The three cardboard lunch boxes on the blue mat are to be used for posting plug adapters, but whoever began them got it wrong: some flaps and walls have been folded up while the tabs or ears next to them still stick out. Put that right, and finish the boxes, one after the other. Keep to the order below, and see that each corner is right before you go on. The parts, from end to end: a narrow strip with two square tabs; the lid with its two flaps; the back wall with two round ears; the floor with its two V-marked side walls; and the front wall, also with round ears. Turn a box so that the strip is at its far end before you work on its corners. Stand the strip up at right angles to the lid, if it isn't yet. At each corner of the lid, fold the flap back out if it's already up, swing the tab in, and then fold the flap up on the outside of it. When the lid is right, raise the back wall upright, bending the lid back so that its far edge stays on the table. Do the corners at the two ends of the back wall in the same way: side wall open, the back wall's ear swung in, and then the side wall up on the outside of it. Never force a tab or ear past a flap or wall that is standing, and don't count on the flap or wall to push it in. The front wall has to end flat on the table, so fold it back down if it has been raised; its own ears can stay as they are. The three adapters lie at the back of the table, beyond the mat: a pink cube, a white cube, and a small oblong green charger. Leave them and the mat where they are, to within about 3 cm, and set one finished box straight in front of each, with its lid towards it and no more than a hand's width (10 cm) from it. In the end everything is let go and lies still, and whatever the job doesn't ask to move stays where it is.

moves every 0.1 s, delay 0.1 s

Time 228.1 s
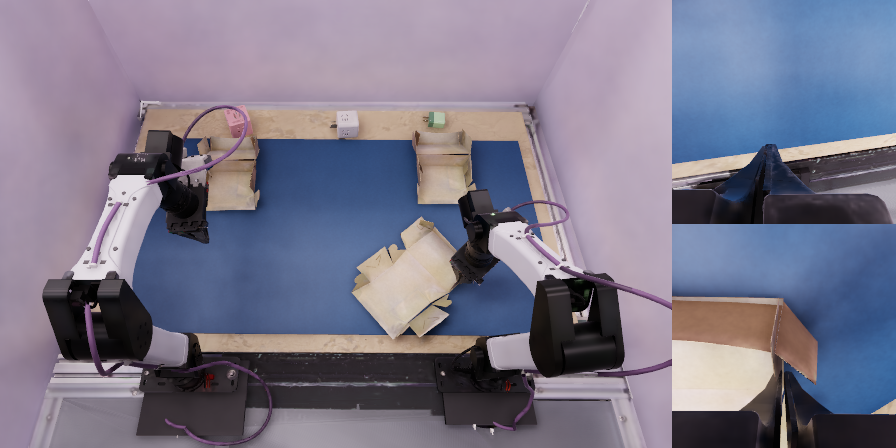C562 R567736342520597513568496427002 L428705351517597519599483499000

R432494544503465502499
R432495541503465502499
R431495539503466502499
R432496533501467502499
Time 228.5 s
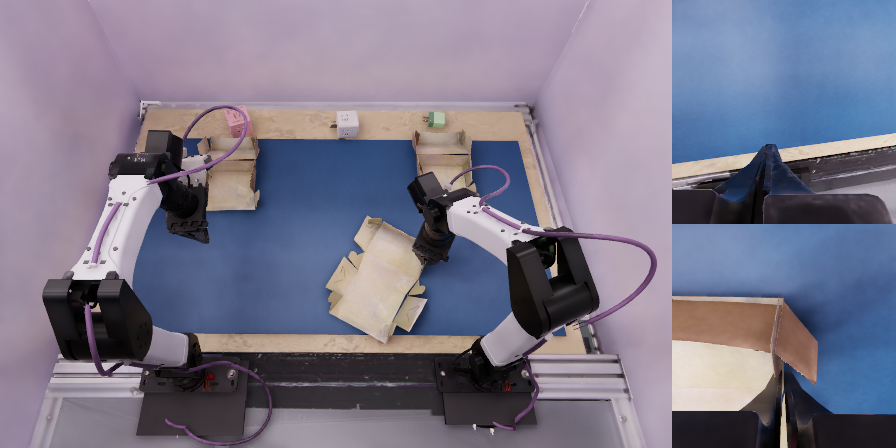C562 R547736353513597518590496457002 L428705351517597519599483499000

R432497528499468501499
R435498526500471501499
R438498523500473502499
R450499518501479502499
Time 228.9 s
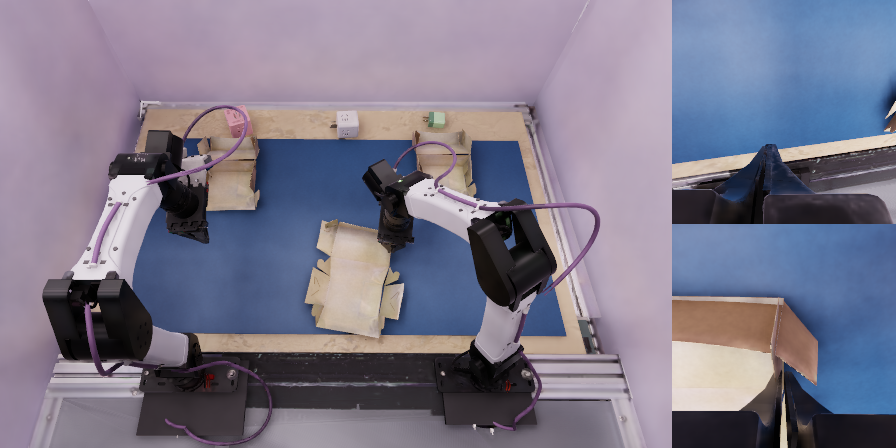C562 R527736361507598520599496487002 L428705351517597519599483499000

R459500515501484502499
R476499512503492502499
R487497511504497503499
R492497509504500503499
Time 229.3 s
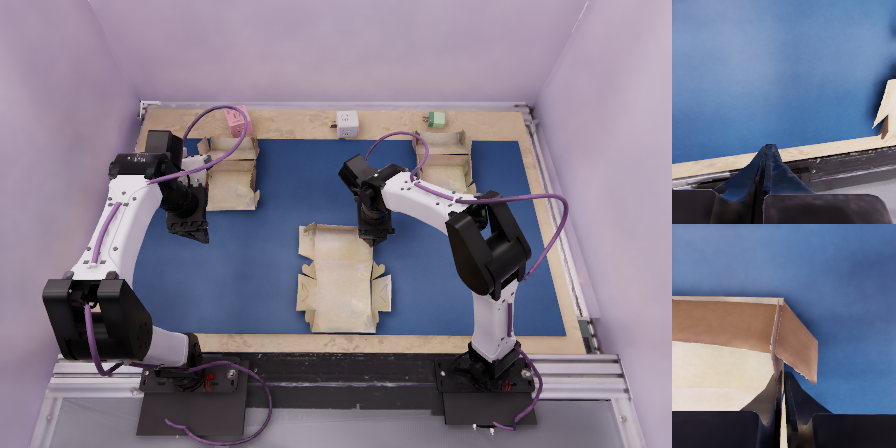C562 R518736365504598521600496501002 L428705351517597519599483499000

R492497509503500503499
R492497509503500503499
R492497509503500503499
R492497509503500503499
R492497509503500503499
R492497509503500503499
R493497509503500503499
R494497508503500502499
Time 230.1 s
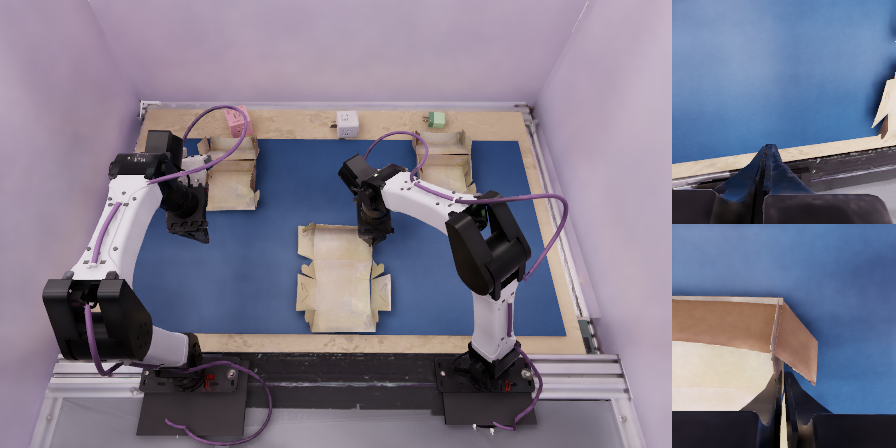C562 R517736365502598522600497502002 L428705351517597519599483499000

R497498504
hold
R502500498
R503500497
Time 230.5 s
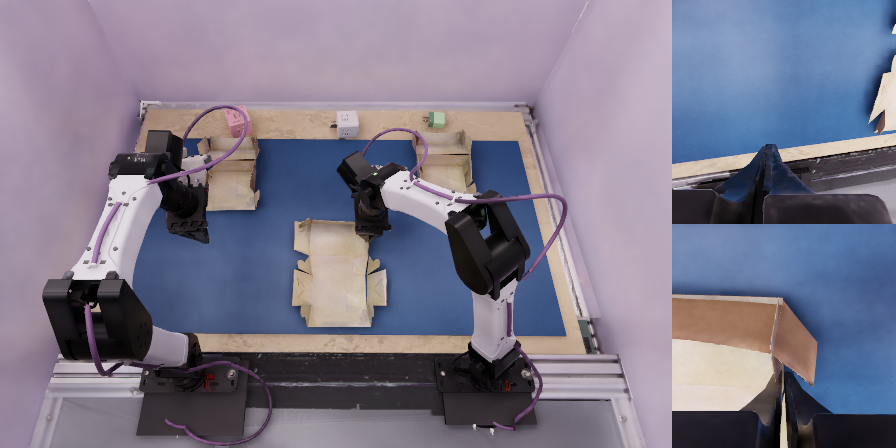C562 R515736368500597525600499502002 L428705351517597519599483499000

R503500497
R503500497
R503500497
R502500497
R502500497
R502500498
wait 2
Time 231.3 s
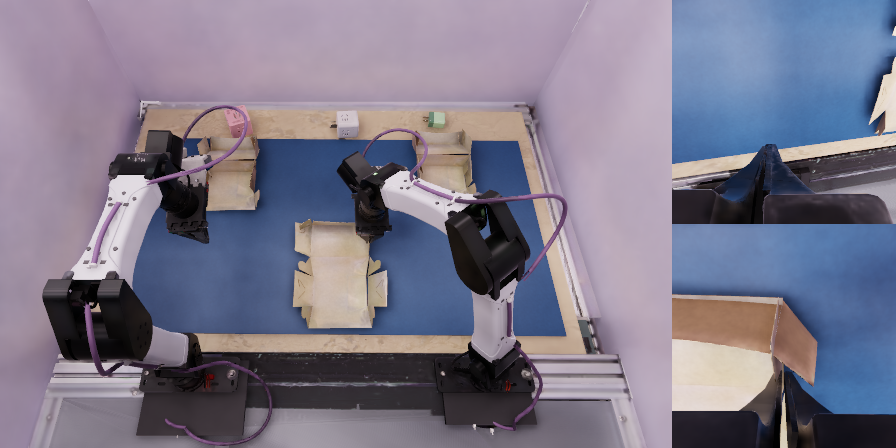C562 R516736367501597524600499502002 L428705351517597519599483499000

hold
R500500500500500500536
R500500500500500500536
R500500500500500500530
hold
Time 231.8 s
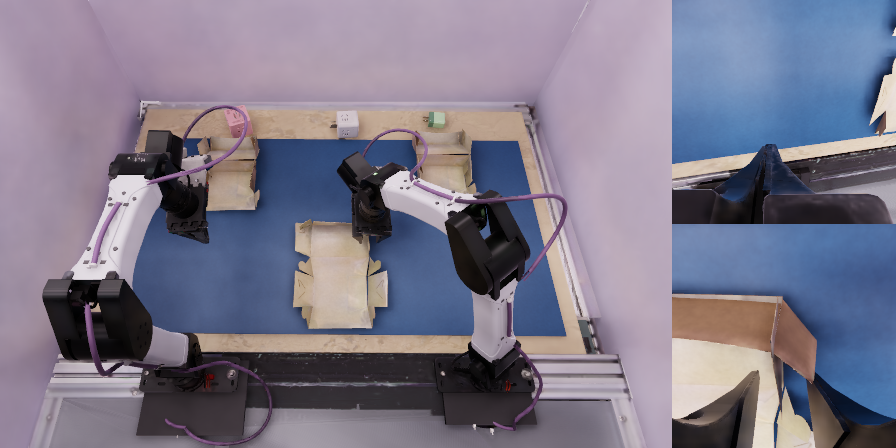C562 R516736367501597523600499502036 L428705351517597519599483499000

hold
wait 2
R503492495499500498500 L518497499500495497500
R507483489497501497500 L536495498501490495500
R506469489497501497500 L563495493502491492500
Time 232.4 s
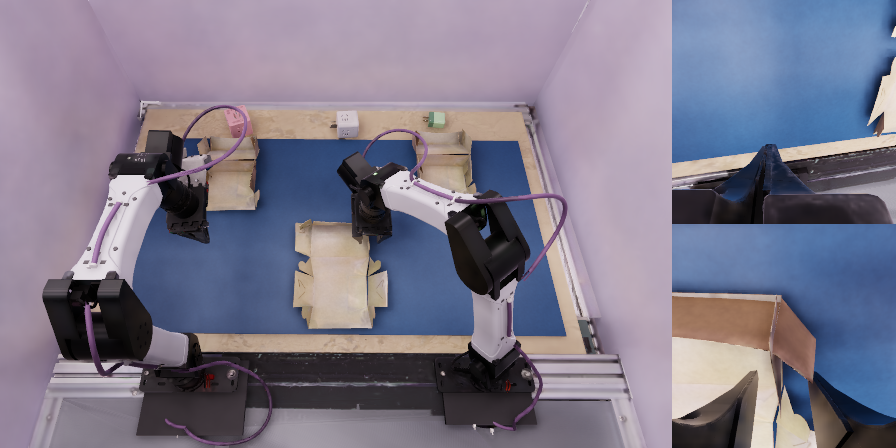C562 R516736366502597522600498502037 L429705351517597518598482501000

R502455492499501499500 L580496489503493491500
R498448498503500502500 L588499487504494489500
R496446500505500504500 L590502490504494488500
R481458504503498519500 L588510491502494487500
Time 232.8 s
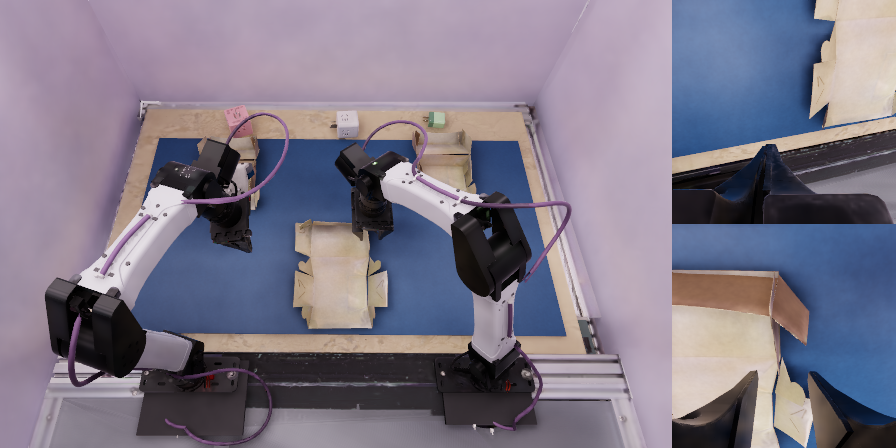C562 R516727365503598521600496502037 L454706345525595517597474498000

R465470509501495533500 L588515492501494487500
R469488507497495542500 L577527492498495489500
R479500507494495546500 L568535491496497491500
R493507501494496537463 L546535494497497494500
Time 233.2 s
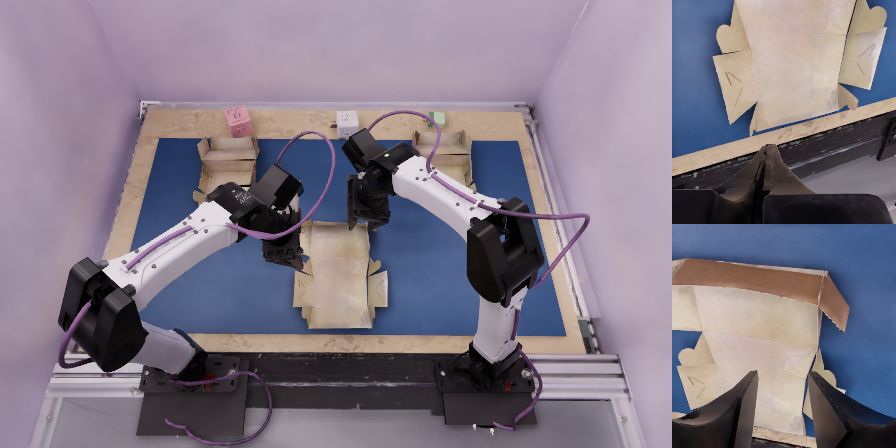C562 R509721367480596521598520502037 L479712337535593514594466497000

R494505499496496530463 L532530497497497495500
R488495499501495522477 L518517502499496495500
R487488499504494516500 L512506505501497495500
R489485501505495512500 L509501504501498496500
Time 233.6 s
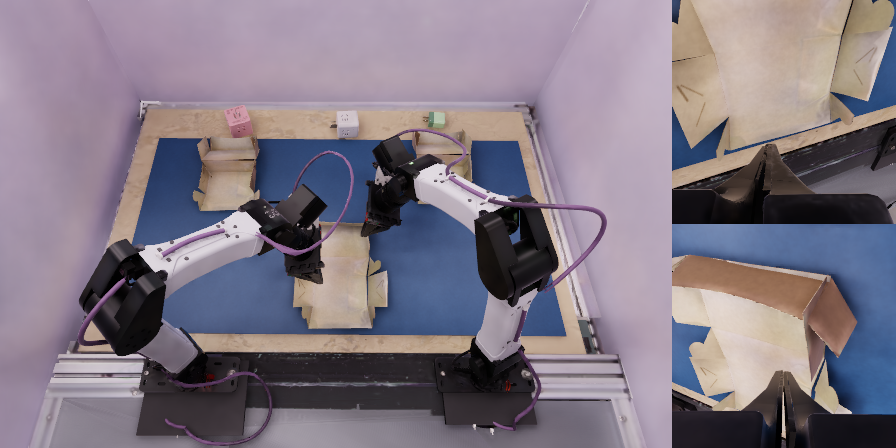C562 R511726366460591513591541498000 L487721335536593510593464500000

R492486500504496509500 L507499503501499497500
R495489499503497507500 L505499502
R497491498502497506500 L504500502
R498492498502498505500 L504500501
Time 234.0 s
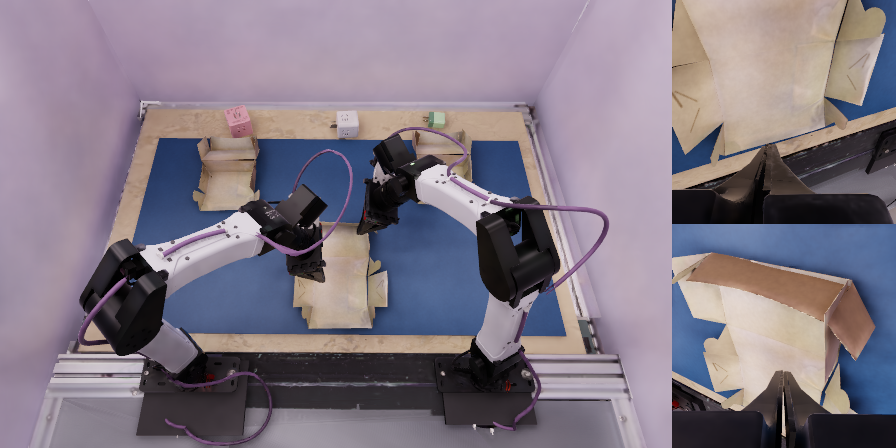C562 R509725367455588514589545500000 L488721336537592512593463501000

R499495500502499504500 L503500501
hold
hold
R501502501
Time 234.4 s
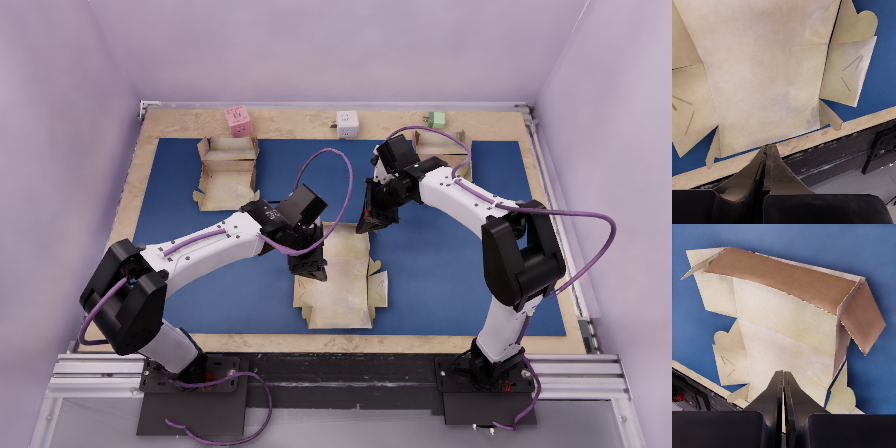C562 R508722366451586515587549503000 L489721336538591512592461501000

hold
R501502500
R501502499
hold
R501502499
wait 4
R499503503500501498500 L513504483502497500500
R498506506501502497500 L526508468505494499500
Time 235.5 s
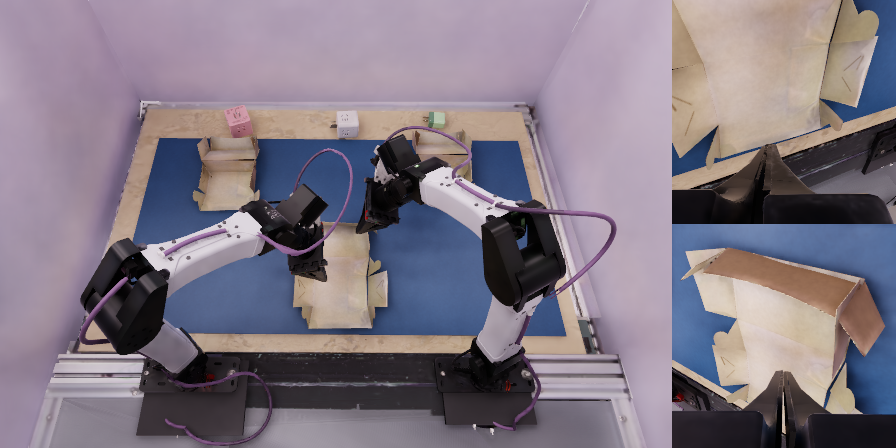C562 R508723366450585516587550503000 L489721336538592512592461501000

R496511508502503496500 L529516460505496499500
R494515510502504495500 L526517467506497497500
R493519512502504495500 L515518492507495496500
R491523510501504494500 L508522507507493496500
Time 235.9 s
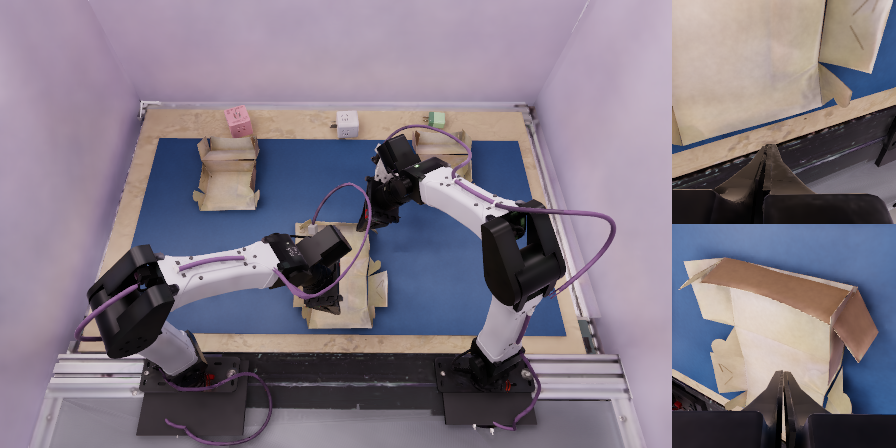C562 R509723368452586519588548502000 L497728320537592509593463497000

R489523509501504494500 L503523511506494498500
R489522509501504494500 L501525510504496499500
R489520509501504495500 L501522509504497500500
R490518509501503495500 L501517509504497500500
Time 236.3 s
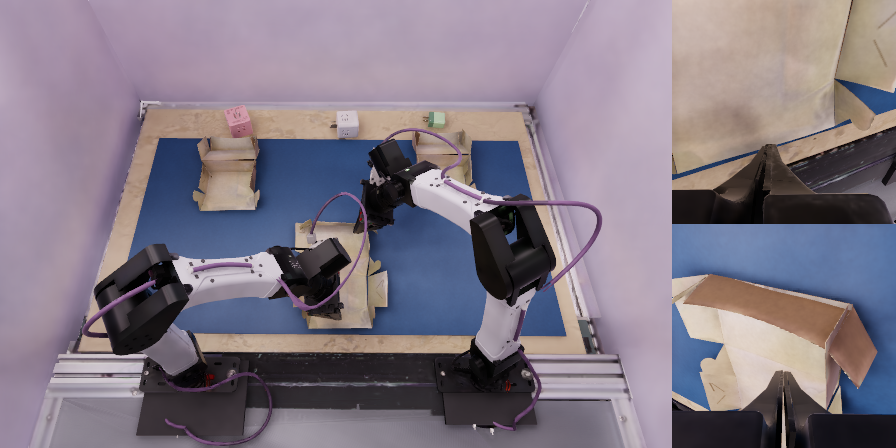C562 R507729370457588520590544500000 L497736319537592512593463500000

R490514508502503496500 L501513508504498500500
R490511508502502497500 L499510507503498500500
R491507507502501498500 L499507507503498500500
R492505506 L498505506503498500500
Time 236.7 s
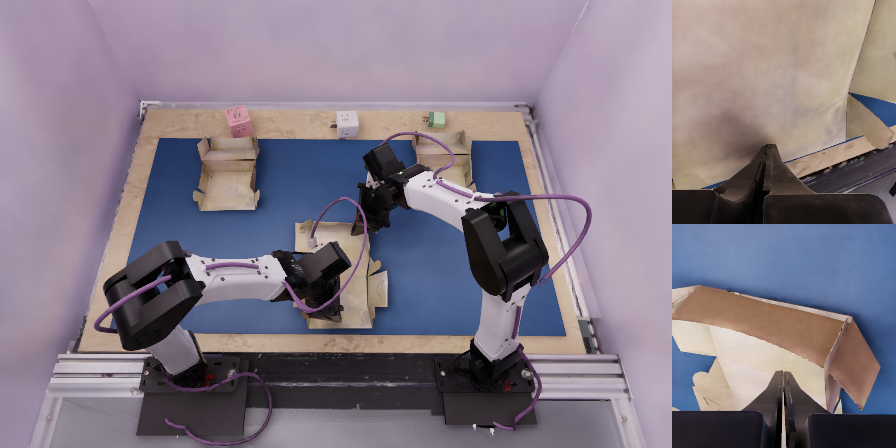C562 R506732370460589520591542499000 L497740320537592512593463500000

R493505506 L498505505503498501500
R493504505 L497505505502498501500
R493504505 L497505505502498501500
R493503505 L497505505502498501500
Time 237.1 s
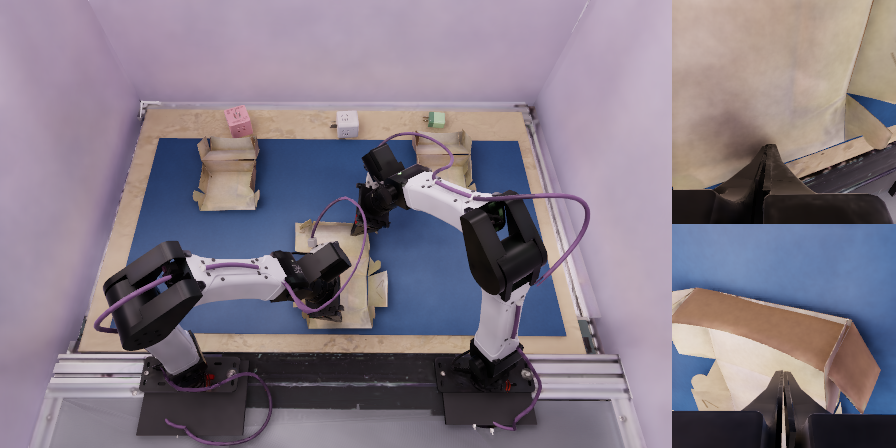C562 R506733370460589521591541498000 L497740320538592512592462500000

R493502505 L497505505502498501500
R495499505 L497505505502498501500
R497497504 L497505505502498501500
R499498503 L497505505502498501500
